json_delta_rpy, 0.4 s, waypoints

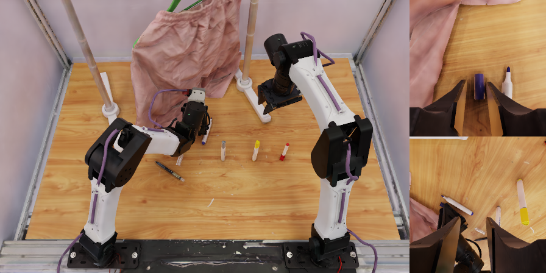R 396 -167 179, 18 -2 -98, -92 -35 -16, 34. L 453 41 20, 84 -17 -51, -18 -98 3, 27. Camera -171 -9 979, 50 3 -86, 0 -100 -3

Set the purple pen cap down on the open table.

{"right": {"position": {"x": 0.1, "y": -0.1, "z": 0.0}, "rotation": {"roll": 0.2, "pitch": 0.0, "yaw": -0.3}}, "left": {"position": {"x": 4.0, "y": -4.0, "z": 2.0}, "rotation": {"roll": 0.0, "pitch": -1.2, "yaw": -0.8}, "grip": 0.30}}
